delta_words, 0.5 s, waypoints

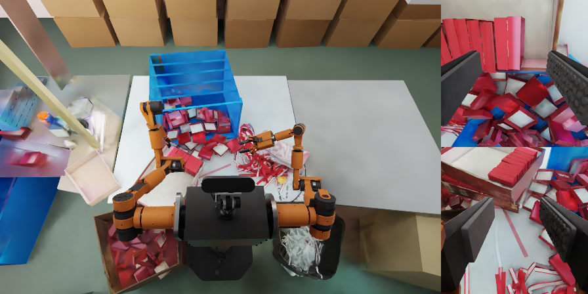R 143 1166 603, -82 57 -1, -1 0 100, 44. L -305 1224 652, 14 99 -8, -84 16 52, 61. Camera 1507, 2 89 46, 100 -2 0

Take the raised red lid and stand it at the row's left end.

R left 1 down 4 near 2 tipaway 0 open 1 L up 10 away 2 tipaway 0 open 3
